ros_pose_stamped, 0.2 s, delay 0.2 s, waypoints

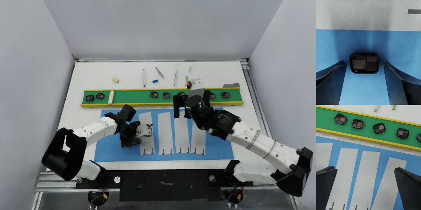R 267 -100 248, 86 18 -49, 19 -98 -3, 89. L 198 172 22, 4 -31 -95, -100 -9 -1, 62. Camera -162 26 962, 52 0 -86, -1 -100 -1
right_pose: {position: {x: 0.2672, y: -0.1001, z: 0.2482}, orientation: {x: -0.859, y: -0.075, z: -0.503, w: 0.060}}
right_gripper: {position: 0.0890}
left_pose: {position: {x: 0.1983, y: 0.1724, z: 0.0216}, orientation: {x: 0.729, y: -0.666, z: 0.120, w: 0.104}}
left_gripper: {position: 0.0615}

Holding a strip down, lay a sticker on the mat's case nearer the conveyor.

right_pose: {position: {x: 0.2672, y: -0.1001, z: 0.2484}, orientation: {x: -0.859, y: -0.075, z: -0.503, w: 0.060}}
left_pose: {position: {x: 0.1962, y: 0.1715, z: 0.0243}, orientation: {x: 0.728, y: -0.664, z: 0.120, w: 0.118}}
left_gripper: {position: 0.0623}
